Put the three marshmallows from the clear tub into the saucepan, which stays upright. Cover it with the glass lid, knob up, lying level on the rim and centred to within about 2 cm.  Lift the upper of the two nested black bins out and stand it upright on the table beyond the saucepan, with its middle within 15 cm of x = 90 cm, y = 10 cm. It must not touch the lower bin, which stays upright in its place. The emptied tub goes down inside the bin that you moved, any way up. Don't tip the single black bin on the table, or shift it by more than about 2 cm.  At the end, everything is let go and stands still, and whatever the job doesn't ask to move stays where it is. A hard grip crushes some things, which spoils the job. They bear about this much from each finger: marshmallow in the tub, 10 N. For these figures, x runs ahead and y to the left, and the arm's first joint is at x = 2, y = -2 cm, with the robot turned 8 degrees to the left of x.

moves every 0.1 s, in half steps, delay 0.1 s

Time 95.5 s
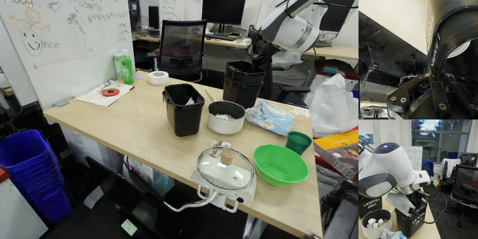C534 R596573471478582553405494469007e625472335

hold
hold
hold
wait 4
R500488496
R502474496
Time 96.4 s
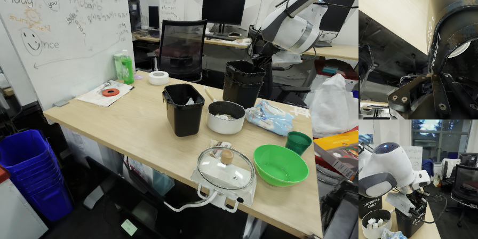C534 R596573471479582553405495469004e624471335

R502436496
R500400494
R497368492
R495350490496500504497
R497352488496500506497
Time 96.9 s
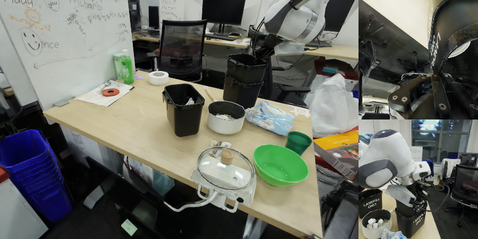C534 R596561471480582554405498469004e624468331

R497360488496500504497
R497394488494502504497
R497422490
R495456492
R496478496
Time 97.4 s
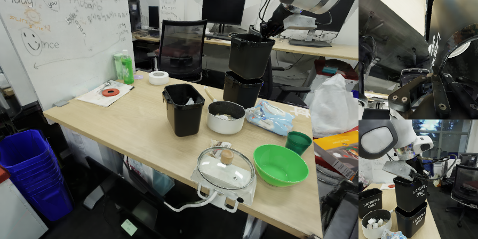C534 R596540470479582554405496469004e627462323

R496488496
R496490498
R496490498
R496490498
R496488500
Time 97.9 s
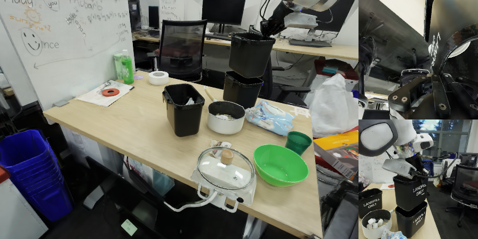C534 R596539470479582553405495470004e627461323

R498490500
R500492500
hold
hold
hold
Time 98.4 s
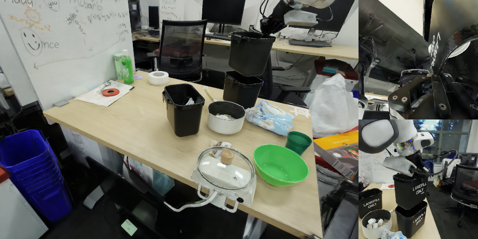C534 R596538470479582553405494470004e627461323

hold
R480498501
R458496503
R408494510
R367494517
R341500524
R334510533
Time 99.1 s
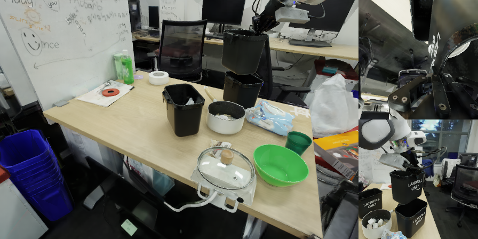C534 R583536469478583552405494470004e624463323

R340524540
R349534546504504498497
R357548547504504498497
R361560547504504498497
R369580545
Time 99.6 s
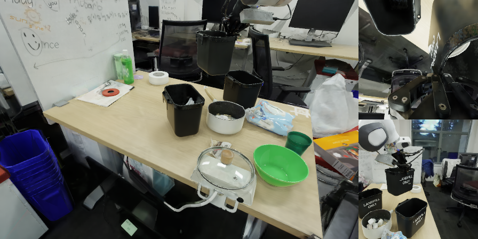C534 R554539471478583552405493470004e612472329

R374594542
R386606541
R396612539
R416614535
R432614532
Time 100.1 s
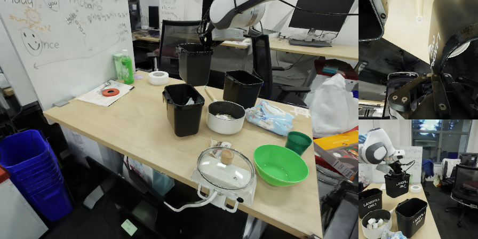C534 R532558474479583551404494471004e600490336

R454610529
R470604526
R481592523506500502497
R487582521508500501497
R491568519508500503497
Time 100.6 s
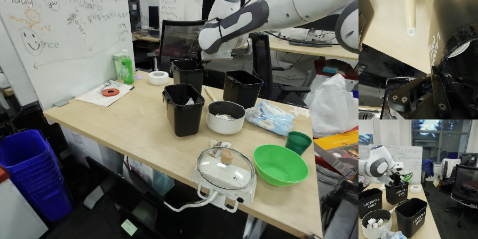C534 R527575475481584550404495472004e596503340

R493560516508500503497
R495548516506500504497
R495540514506500504497
R493528514506500506497
R493520514506500506497
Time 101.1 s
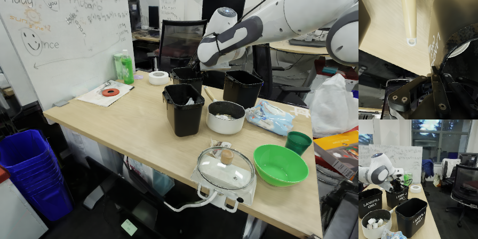C534 R528584475482584551404496472004e595507342

R493516514506500506497
R495514512504498504497
R495514512504498504497
R495514512504498504497
R495514512504498504528
R495514510504498504528
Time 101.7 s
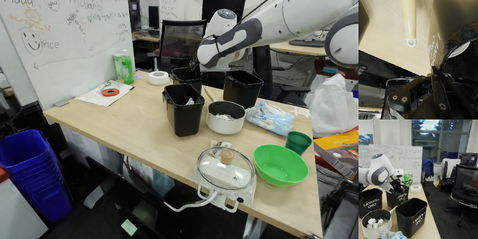C534 R527585476481583552404496472005e595508342

R497512508502500504525
R496508502500500502515
R496504500500500502506
R496500498
R498500496
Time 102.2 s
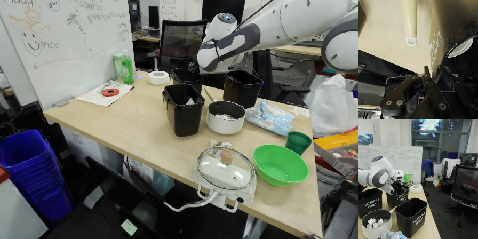C534 R527587478481582554404496472032e595511343

hold
hold
hold
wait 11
R500496498
R500496498
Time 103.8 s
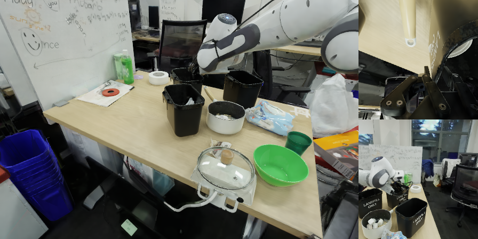C534 R527587478480582554404495472032e595511343

R500496498
R500496498
hold
hold
hold
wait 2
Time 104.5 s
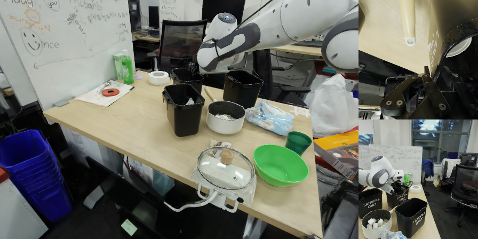C534 R527586477480582554404495472032e595510342

hold
R502482494
R503464490
R508428473498502500500
R515400457496504500500
R529414418490514501500
R541440385484522501500
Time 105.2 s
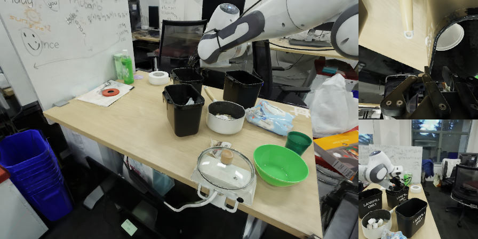C534 R526577475479582554404494472032e595502339

R552480348476532502506
R559506328474538502506
R565518319472540502508
R566518317474542502500
R565514319474542504507
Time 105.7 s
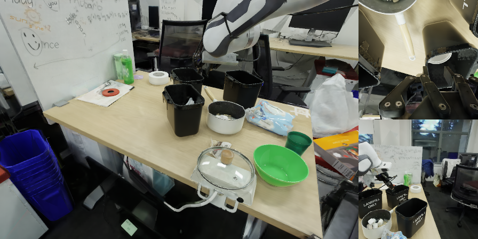C534 R532573450487588546401490490040e594481322

R561510324474542504500
R553506326476542502505
R545504331476542502500
R535500333478542501506
R530498338478542501500
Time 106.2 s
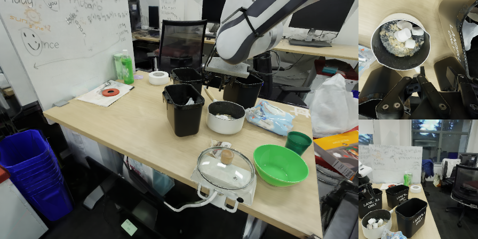C534 R540578416494594533402488516048e598467305

R522496340480542501506
R518494345480542503500
R510492347482542503505
R506492351482542503500
R501490354482542503506
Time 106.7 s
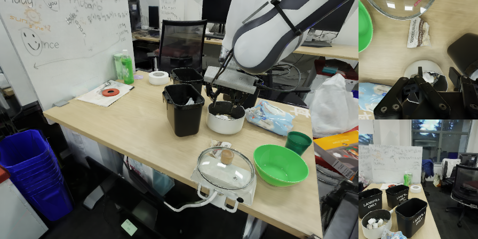C534 R542582383499598518409492541057e607458294

R495488356482542503500
R493486364484542503506
R492486374484540503500
R491484396488536503500
R489482417490532503500
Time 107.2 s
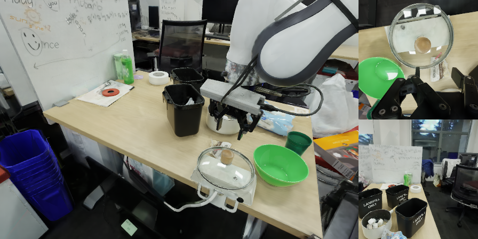C534 R541585351500600504421498561064e617453289

R489480449494526502500
R488478473498520502500
R488478499500514502500
R487476513502512502500
R485476521504510502500
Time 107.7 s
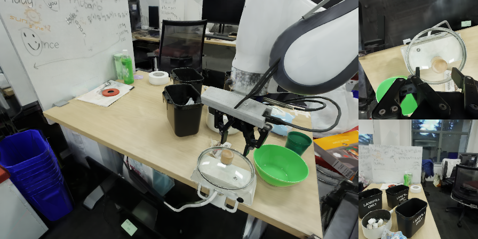C534 R542586339500600498427501568064e622451289

R483478523504510500500
R484478525504508500500
R484478525504508500500
R484478525504506500500
R487482523504504500500
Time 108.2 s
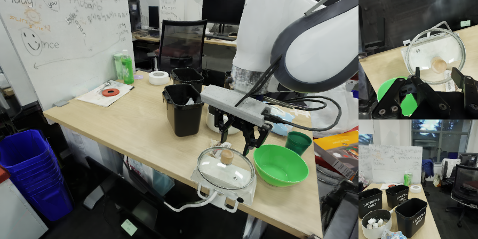C534 R541585339499600498429501570064e623451289

R493490518
R501498514
R503502508
R504504506
R502504502
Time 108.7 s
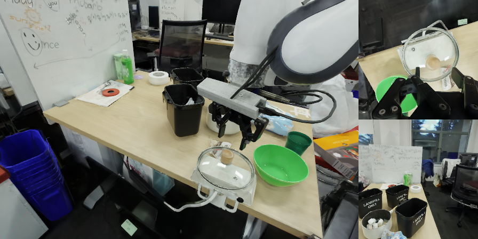C534 R540583341499600499430500571064e623451289

R500504502
R500504500
R500504500
hold
hold
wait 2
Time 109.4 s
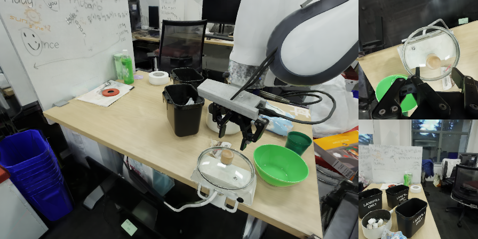C534 R540583341499600499430500571064e621451289

hold
R496530500
R496560502
R494578504
R494586506
R497578508502500502494
R497566508502500502494
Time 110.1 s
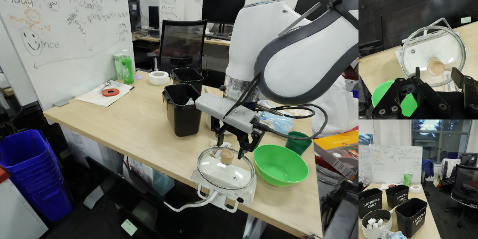C534 R540592341501600499430501571063e614454288

R494540506
R492520507
R490506507498498506460
R488500507499498508460
R490498505499500508460
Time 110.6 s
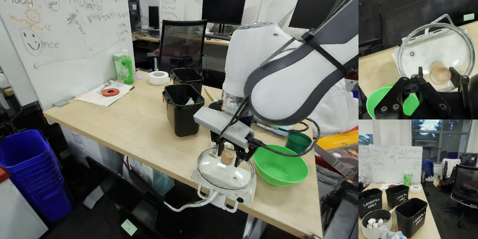C534 R541599341502600500430501571049e608457286

R494500504500500506460
R498502500500500502464
R498502498500500502464
R500500498500500502464
hold
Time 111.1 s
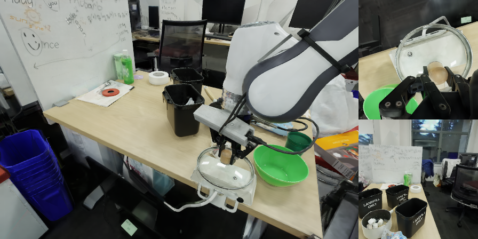C534 R539599342500600500430500571037e608457287

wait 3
R502490498
R504480498
R504454498
R504426498
R506420496
R509422489
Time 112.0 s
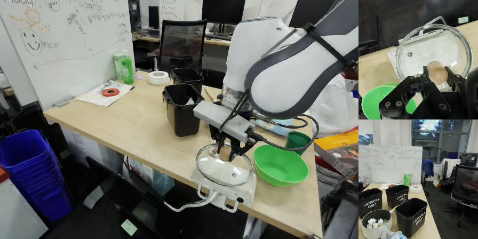C534 R538596343498600501429498571037e610456287

R511442485
R515462485496502496490
R515478485498502494490
R515484487497502492490
R515486489497502492490
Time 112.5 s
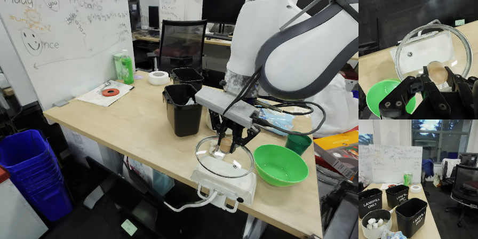C534 R538589343496600501429497571037e616453288

R513484491498502494490
R508484493
R504486496
R502490498
hold
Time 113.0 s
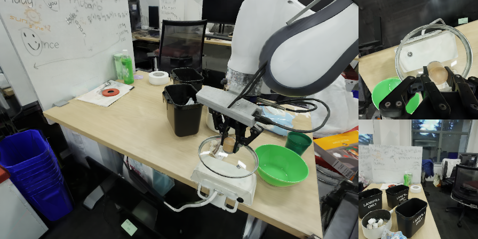C534 R540587342499600500430500571037e618452288

hold
hold
R498504500
R500504500
R500504500
R500504502
R500504502
R500504502
R500504502
R500504502
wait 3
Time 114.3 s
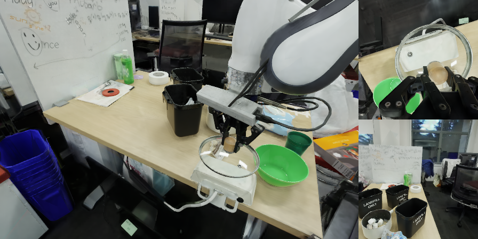C534 R540587342499600499430500571037e619452289

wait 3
R505500520
R512500537
R531502582
R548502621
R552502649
R548502661
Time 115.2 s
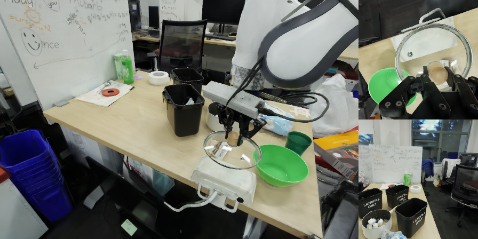C534 R546587352500600500431500572037e617453290

R538502662
R530506658
R522508657
R514510655498496496490
R506510654498496496490
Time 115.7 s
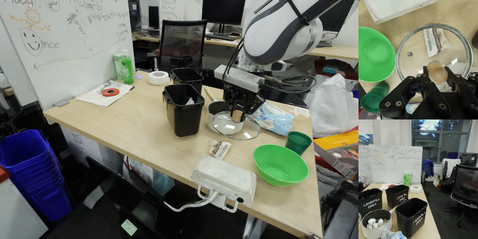C534 R555587382498600501431498573037e610457298

R498512652496496498490
R491514641496496498490
R486514631494496500490
R483514607494496500490
R480512589494496500490
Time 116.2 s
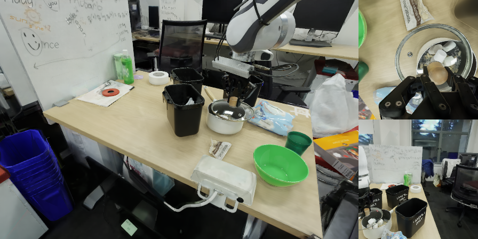C534 R558587408500600502431498573037e600467308

R480510563494496502490
R481508545494496502490
R482506525494496502490
R485504513494496504490
R486502505494496504490
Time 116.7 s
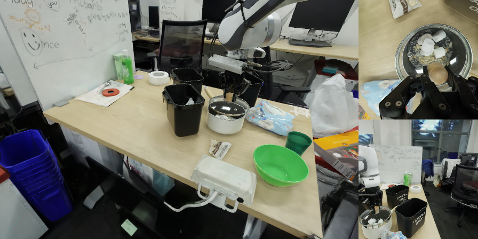C534 R557589418501600502431499572037e596474315

R488502503494496504490
R490500501494496504490
R490500501494496504490
R492502503494498504490
R496502502
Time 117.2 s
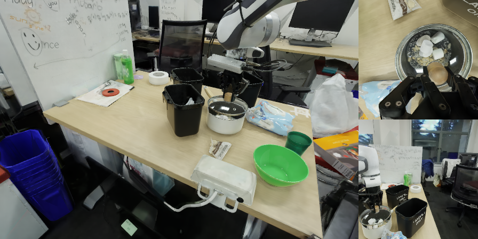C534 R556589418500600501430500572037e596474316

hold
hold
hold
hold
hold
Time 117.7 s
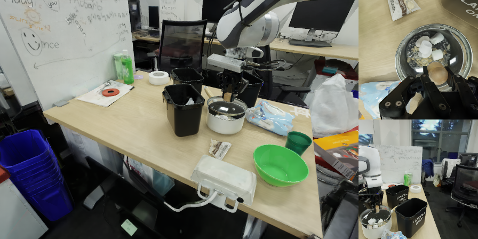C534 R556589418499600499430500571037e595475317

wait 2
R500506500
R500514502
R498520502
R498520504
R498520506
R499520508
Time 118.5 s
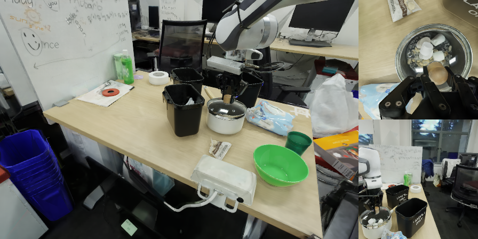C534 R556591418499600498430501571037e595476317

R499520508
R499514510
R499510510
R497504512
R497504512
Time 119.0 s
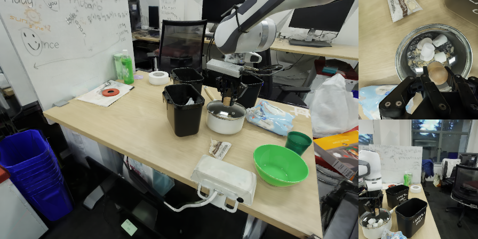C534 R556594417500600497430502572037e594477318

R497504512506498502526
R499504510506498502526
R499504510504500500526
R500506504502500500518
R502506500502500500508
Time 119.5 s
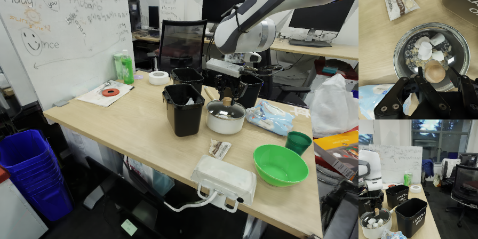C534 R555593419499600499430500571059e594477318

R502506500
R504506498
R504504496
R504502496
R504500496
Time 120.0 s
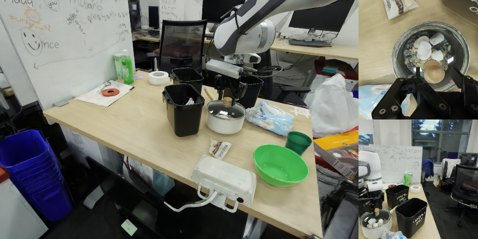C534 R555594419499600500430499571063e594478318

R502500496
R502498496
R502498496
R502498496
R500498496
R500496496
R500496496
R500496496
R500496496
R500496496
R500496498
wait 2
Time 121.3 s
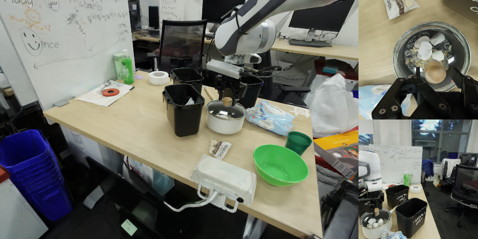C534 R555594419499600500430499571063e594477318

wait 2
R500482500
R502464500
R502418500
R506378500
R508362495
R508362493496502496500
